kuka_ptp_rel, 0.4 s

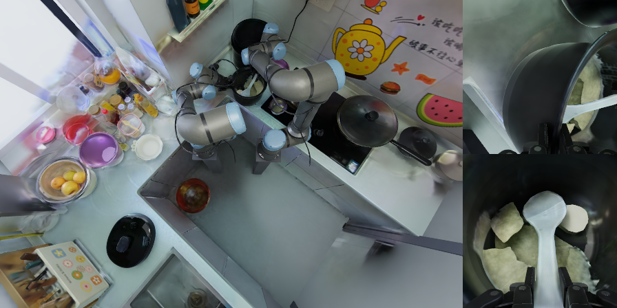R joints -70 -99 -109 -73 106 -122, 451 -109 132, -28 21 -94, 64 77 -2, 26. L joints -68 -73 -143 -56 51 1, 382 37 141, 24 -60 -77, 29 -71 64, 14. Camera -352 -19 1207, 26 4 -97, 4 -100 -3

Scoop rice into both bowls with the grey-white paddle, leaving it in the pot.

R: PTP_REL {A1 0.73, A2 0.46, A3 -1.35, A4 1.75, A5 -0.82, A6 1.00}
R: GRIP(0.0)
L: GRIP(0.0)
